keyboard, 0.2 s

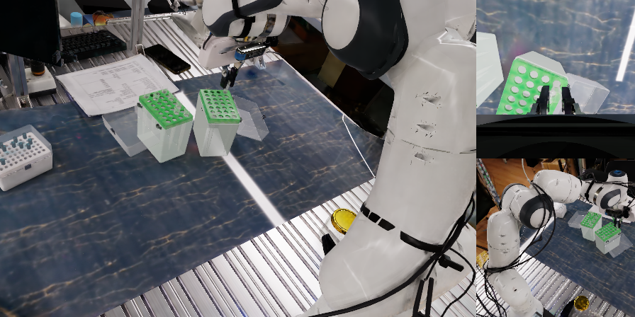R 113 603 891, 1 100 2, 78 -1 63, 14. Camera 774, 16 69 71, 97 -23 0

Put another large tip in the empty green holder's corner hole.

> f5 x5
